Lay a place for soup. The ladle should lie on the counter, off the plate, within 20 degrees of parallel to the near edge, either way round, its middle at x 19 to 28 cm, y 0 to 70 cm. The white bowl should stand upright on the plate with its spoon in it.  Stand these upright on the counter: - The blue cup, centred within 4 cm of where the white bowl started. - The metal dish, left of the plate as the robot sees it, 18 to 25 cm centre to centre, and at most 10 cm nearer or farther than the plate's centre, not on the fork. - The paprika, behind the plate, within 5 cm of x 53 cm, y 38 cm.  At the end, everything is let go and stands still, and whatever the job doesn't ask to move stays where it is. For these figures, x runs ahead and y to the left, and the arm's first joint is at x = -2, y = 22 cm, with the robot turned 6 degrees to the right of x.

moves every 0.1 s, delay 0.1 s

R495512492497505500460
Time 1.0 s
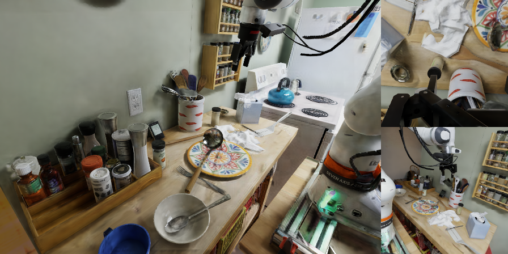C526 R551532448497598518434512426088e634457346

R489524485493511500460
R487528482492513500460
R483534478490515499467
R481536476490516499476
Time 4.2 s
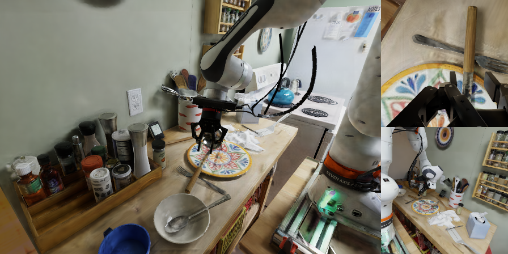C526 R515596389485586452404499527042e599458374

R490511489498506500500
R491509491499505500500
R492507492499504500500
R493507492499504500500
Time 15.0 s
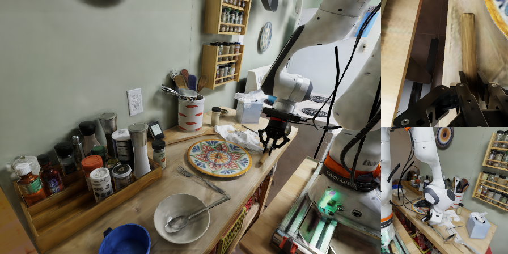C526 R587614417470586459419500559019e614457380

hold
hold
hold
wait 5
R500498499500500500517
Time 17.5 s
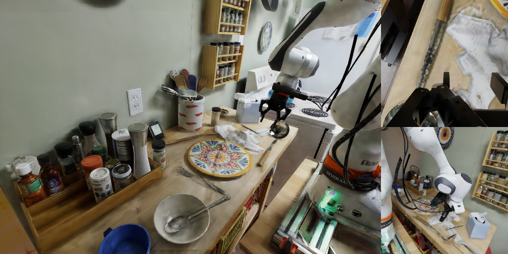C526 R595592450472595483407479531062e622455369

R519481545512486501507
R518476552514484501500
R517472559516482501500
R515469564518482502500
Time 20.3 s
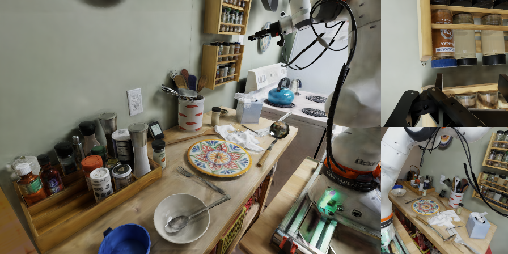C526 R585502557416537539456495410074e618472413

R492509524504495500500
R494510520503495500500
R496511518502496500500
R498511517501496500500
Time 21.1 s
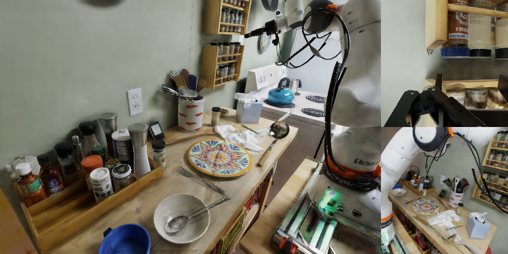C526 R580499564414535538460502408074e618479420

R503516509
R503516508498498501500
R503516508498498501500
R503515507
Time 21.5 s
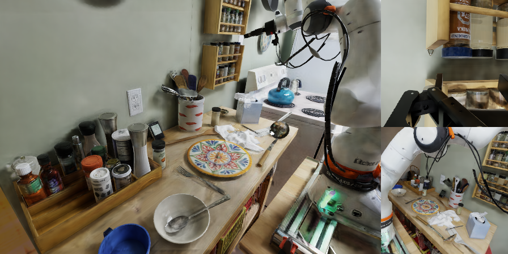C526 R580500564414534537461501408074e618481422

R502511506
R500505504
hold
R498497499
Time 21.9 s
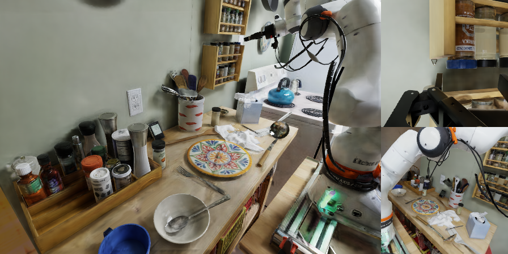C526 R581504567413534536462500407074e619484424

R499497498
R500499498
R500500498
R500501497
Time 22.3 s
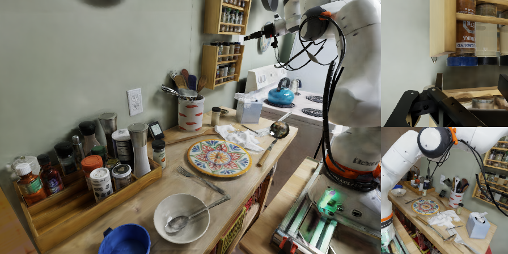C526 R581503567413534536462500407074e619484425

R500501497
R500501497
R500501497
R500501497
R494504504
R488506509
R488506510
R485509513
R485509516
R485509517
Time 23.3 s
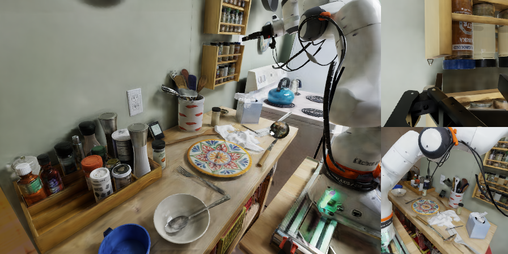C526 R577504566412534534463499407074e619485425

R488506516
R490505516
R491504516
R491504516
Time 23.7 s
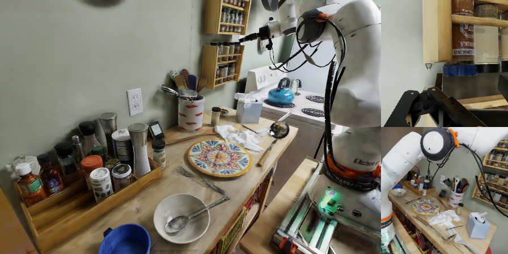C526 R574506568412534534464499407074e617486426

R493504515
R492505514
R492505514
R494504514
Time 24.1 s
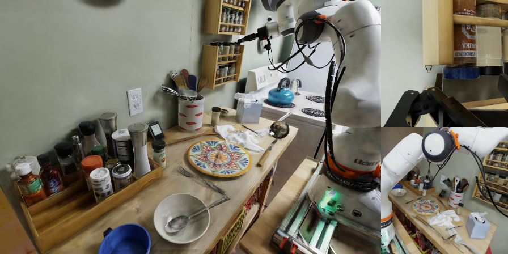C526 R572507569412534534464499407074e617487427

R495503513
R496502513501502499460
R497501512501502499460
R497501512501502499460
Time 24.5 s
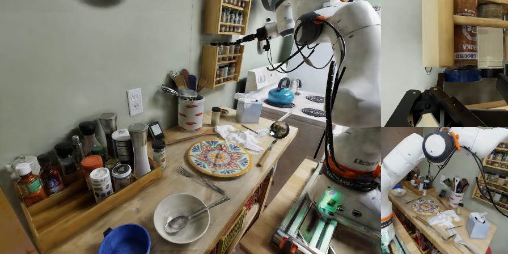C526 R571507569412534534464499407066e617488428

R497502511501502499460
R497503509501501500460
R498503507501501500460
R499503505501501500460
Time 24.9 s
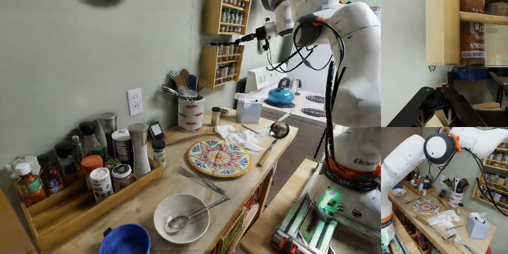C526 R570507571413534535463499407048e616489429

R500503504501501500460
R501504502
R501504500
R502504499
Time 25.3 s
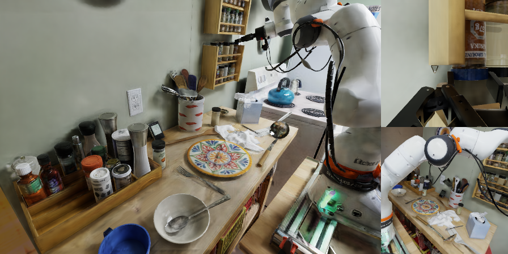C526 R570507572413534536462500408048e616490429

R501504499
R501504499
R501504499
R501504499
R501504499
R501503499
R501503499
R505497496505499505490
R509491492511499512490
R514487487515500518490
R518482482517500521490
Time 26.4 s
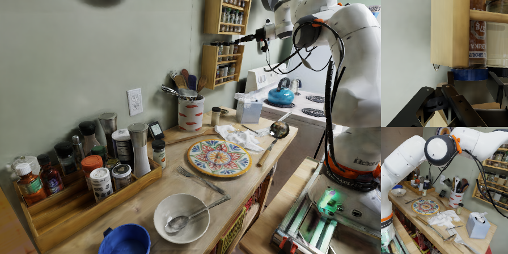C526 R571506573410523538462503408048e617489429

R519480477519500521490
R520477475520500521490
R524472472520500522490
R526466470520500522490
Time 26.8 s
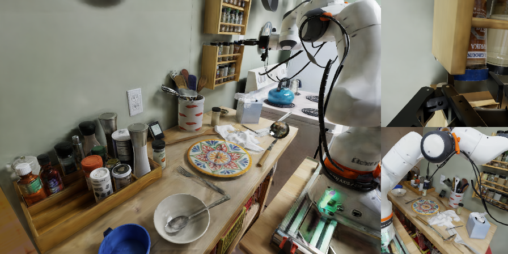C526 R575507570408501540461509409048e621486427

R529455468516500518490
R530444466513500513490
R532444461509500508490
R534448456506500505490
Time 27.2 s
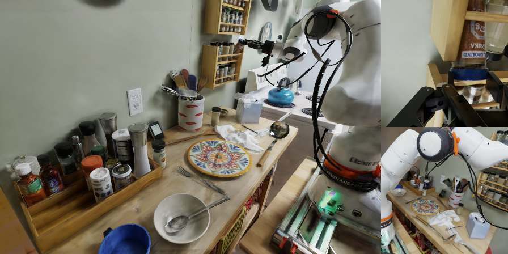C526 R582503564410481538459515410048e625483424

R532459450504500504490
R527471446502499503490
R509486444500497500490
R492495443499495498490
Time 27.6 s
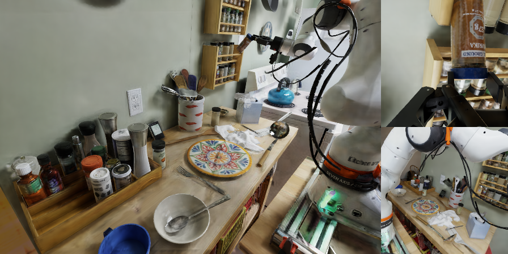C526 R591499556411479540457515411048e627477418

R480499445499494497490
R474499446499494497490
R473500446499494498490
R473500446498494498490
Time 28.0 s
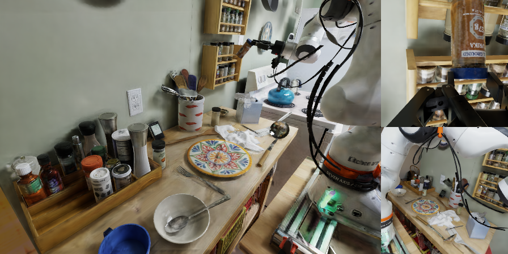C526 R587506545409484538460513409048e626472411

R479494454499495498490
R480493455500496498490
R479493455500496498490
R477497453500496498490
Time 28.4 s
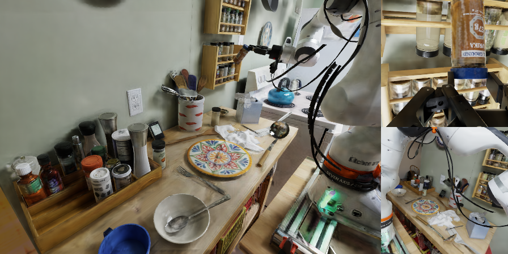C526 R580512535407488534464511407048e624468406

R480494460500497499490
R479495459500497499490
R479495458501497498490
R477498456501497498490
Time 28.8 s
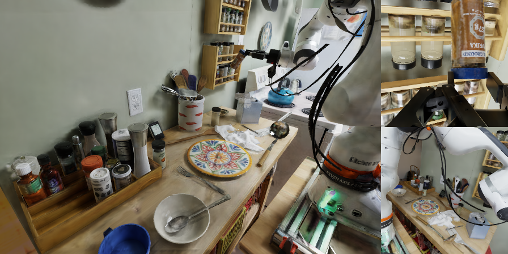C526 R575519525406491532467509406048e622465401

R481493462501498498490
R480494461500496498490
R479494459500493498490
R477497457500491497490
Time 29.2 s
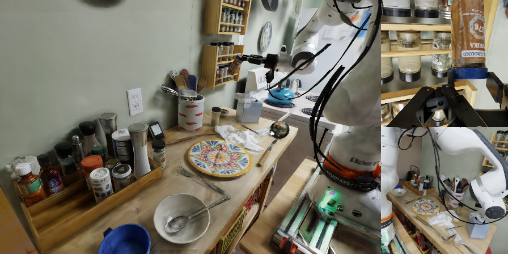C526 R568525515404494529471507405047e621462397

R481493464501492498490
R481493463501492499490
R480494462500492499490
R477496458500491499490
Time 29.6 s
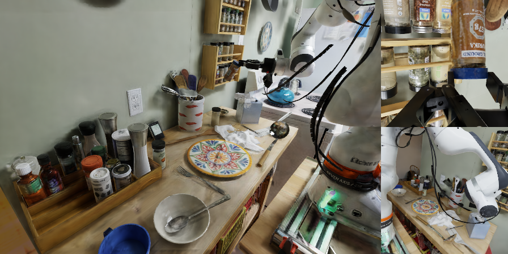C526 R563531507403498523477506403047e620462395

R481491463501492499490
R480492463501492499490
R480492462501492499490
R478495459500491499490
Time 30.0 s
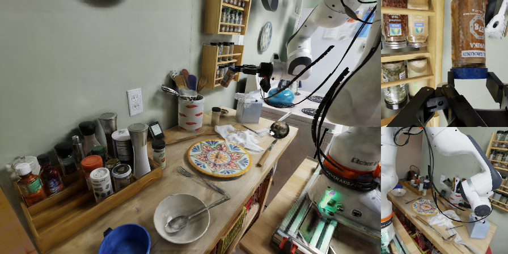C526 R556537496401502515485504401047e619461393

R481492465501493500490
R481493464501493500490
R480495463501493499490
R478497460500492499490
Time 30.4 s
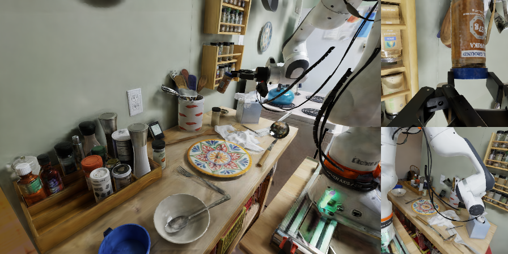C526 R551542488401503510491502400047e618460392

R482493467501494499490
R481494467501494499490
R480496466501494499490
R478498463500493499490
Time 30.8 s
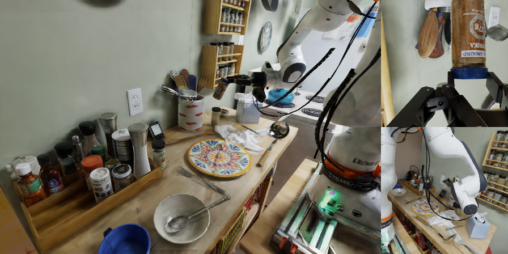C526 R544549477400506503497500400047e616460391

R482495469501494499490
R481496468501493499490
R480496468501493498490
R478498465500492498490
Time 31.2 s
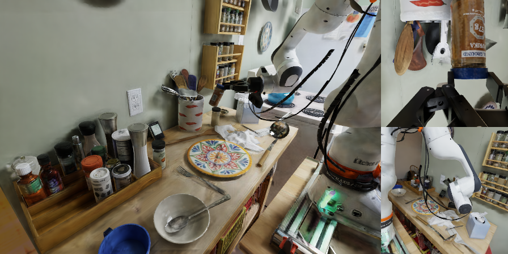C526 R539554469400507497502498400047e615460391

R481495471501494499490
R480496470501493499490
R479497469500493499490
R476500467500492499490
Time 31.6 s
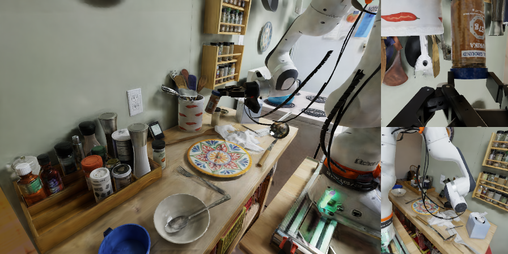C526 R532560458401510490509496401047e613460390

R480497473500493499490
R478498473500492499490
R477500473500492499490
R474503471499491499490
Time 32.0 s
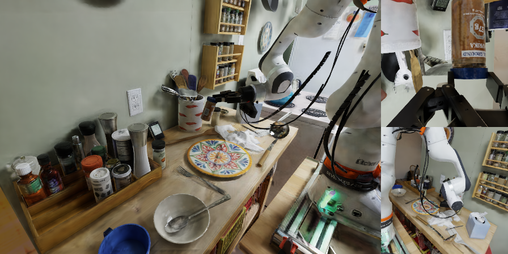C526 R526564448402513483516494402047e611460390

R478501476499492499490
R476502476500493499490
R474503476501493499490
R471504474501493500490
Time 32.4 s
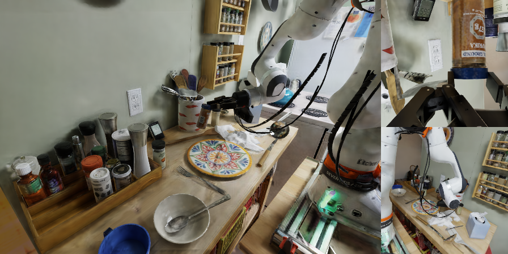C526 R520570439404517476523491403047e608461391

R474500480501495500490
R471500481502497501490
R469501482503498500490
R465502479504499500490
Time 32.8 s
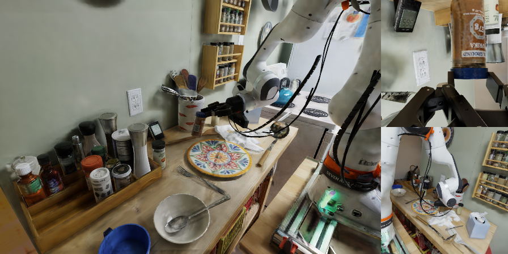C526 R513576431407520470528491405047e605462392

R469498483503499501490
R465497485504498500490
R462497488505498499490
R456498490506498498490
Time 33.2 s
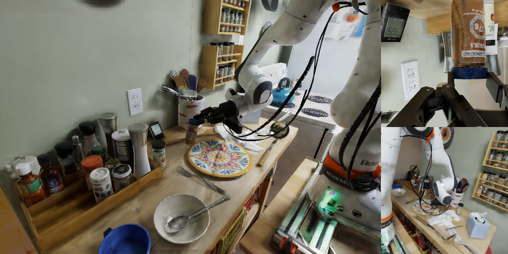C526 R505581423408525469531493405047e601463392

R460494494505498500490
R457493496506497499490
R458494499506497499490
R458494501506498499490
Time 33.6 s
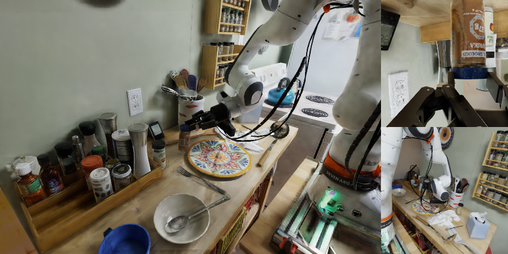C526 R496585417411532466534496406047e597464392

R464491503504499500490
R471494505503500502490
R476495507501501503490
R480497509501501504490
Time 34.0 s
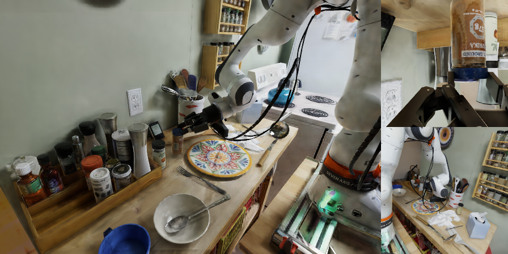C526 R490588415413536466536498407047e594466393

R481496509500501504490
R481493509500501504490
R482492510500502504490
R485493509501502504490
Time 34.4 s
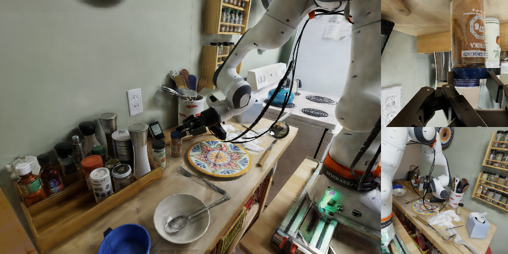C526 R489590415413535465536498407047e592467395

R487496508501501503490
R488499508501501503490
R489499508501501503490
R489499508501501503490
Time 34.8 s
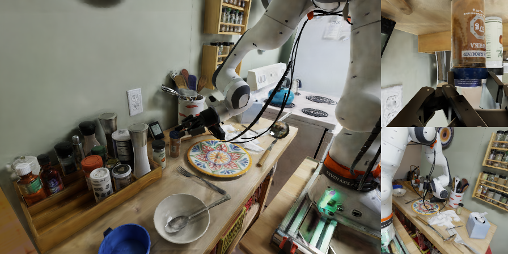C526 R488590415413535466536498407047e592468396

R490499507
R491499507
R491499507
R491499508
R491499508
R491499508
R491499508
R491499508
R491499508
R491499508
R492499508
R492499508
R496499504500500501527
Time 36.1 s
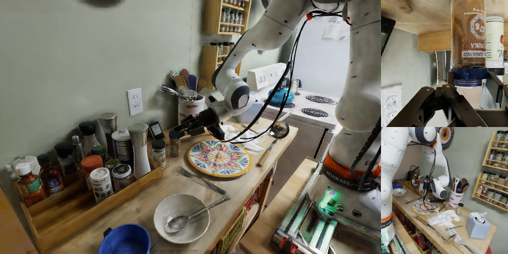C526 R487590415412534466536499407047e592468396

R501499500500500500527
R509489503500500500527
R515475506500500501520
R518462508500500499511
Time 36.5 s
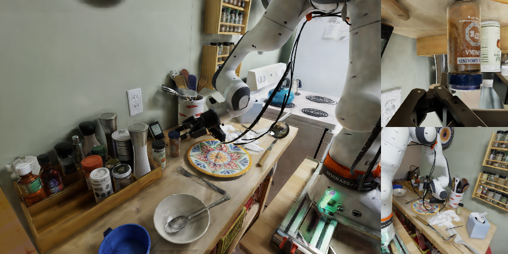C526 R489593415413536466536497407072e592467395

R521452507499500497500
R516453494497500490500
R510459480495500484500
R504469466494500480500
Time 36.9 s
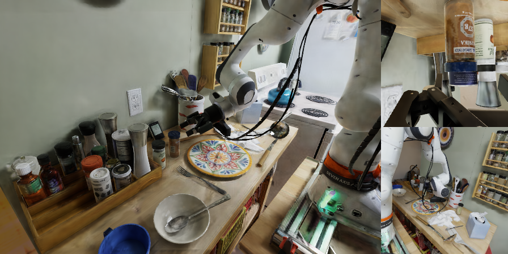C526 R494588415416540465536495407074e596464390

R498476454494500478500
R497480461495501482500
R498483461495501482462
R499485461495502481462
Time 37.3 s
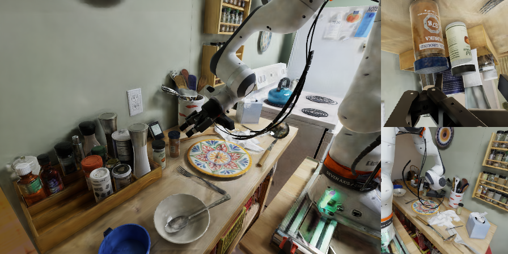C526 R494585402427557461535482408071e599459378

R499486470496502485466
R498487465496503484475
R498488462496503484485
R498488464496503484494
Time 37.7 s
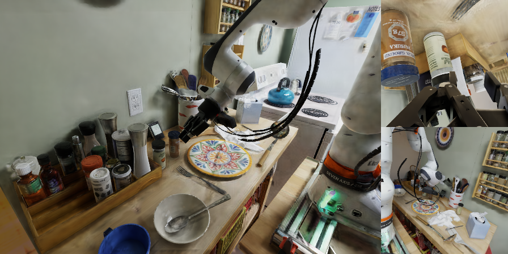C526 R494586391438567459531473409036e600458372

R499490460496502483500
R500491458496503482500
R500491465496503484500
R502494463496503484500
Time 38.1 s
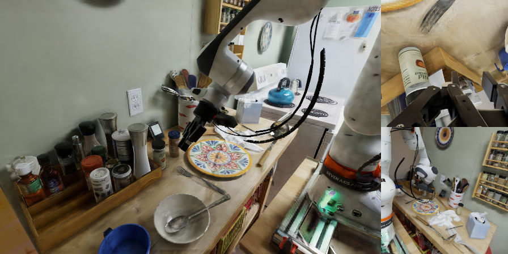C526 R494588380449574456527465410037e600458369

R505497462496503484500
R506499462496503484500
R508503461496503482500
R508504463496503482500
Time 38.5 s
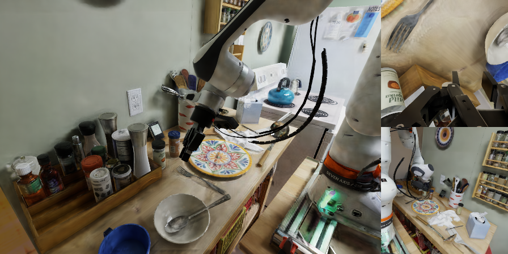C526 R497590366464580453520457412037e599458367

R506505468496503483500
R502506474496503487500
R499506479497503491500
R495504484497503494500
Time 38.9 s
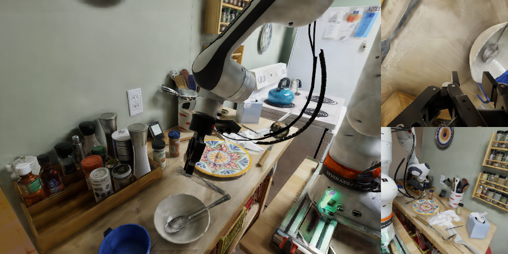C526 R501595357475583451513453413037e597458367

R493502488498503496500
R491500490499503497500
R490498492499503497500
R490497492499503497500
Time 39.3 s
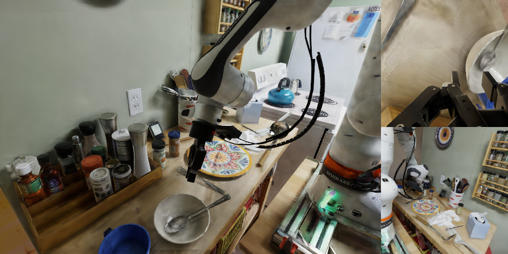C526 R502598354478584450512451414037e595459368

R489497492499503497500
R489497492499503498500
R489495494499502498500
R489493496
